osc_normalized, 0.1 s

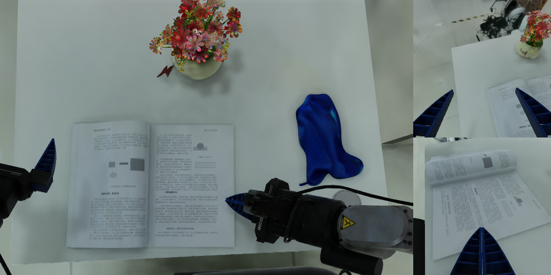R 223 -51 50, 27 75 -61, 94 -33 0, 0. L 339 313 235, 79 -22 -58, -27 -96 0, 102. Camera 171 6 1043, 19 -1 -98, -6 -100 0

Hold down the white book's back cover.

[-0.019, 0.027, -0.050, -0.001, -0.005, -0.001, 1.00, 0.000, 0.000, 0.000, 0.000, 0.000, 0.000, -1.00]
